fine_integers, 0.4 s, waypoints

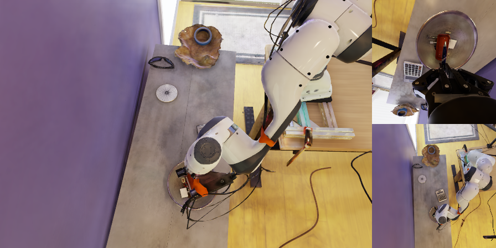R 483 439 117, 10 -16 -98, 90 44 2, 14. Camera 502 736 1058, 1 -46 -89, -100 -3 1
48312,43910,11677,15732,25230,-1257,1427

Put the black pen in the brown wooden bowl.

47884,42744,12682,15616,25111,-1744,25
